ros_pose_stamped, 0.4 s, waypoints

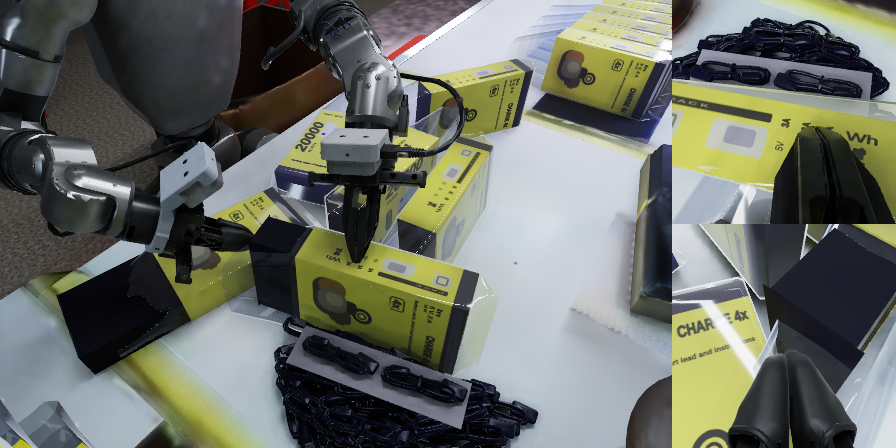R 256 -150 77, 49 68 -55, 82 -57 3, 0. L 380 -116 110, 37 -67 -64, -90 -43 -7, 0. Camera 567 -354 446, -48 53 -70, 78 63 -5
right_pose: {position: {x: 0.2559, y: -0.1504, z: 0.0769}, orientation: {x: -0.777, y: -0.414, z: -0.426, w: 0.210}}
right_gripper: {position: 0.0000}
left_pose: {position: {x: 0.3797, y: -0.1155, z: 0.1096}, orientation: {x: 0.759, y: -0.496, z: 0.374, w: 0.196}}
left_gripper: {position: 0.0000}

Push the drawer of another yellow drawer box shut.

right_pose: {position: {x: 0.2823, y: -0.1439, z: 0.0798}, orientation: {x: -0.778, y: -0.412, z: -0.425, w: 0.209}}
left_pose: {position: {x: 0.3699, y: -0.1051, z: 0.0831}, orientation: {x: 0.781, y: -0.489, z: 0.335, w: 0.195}}
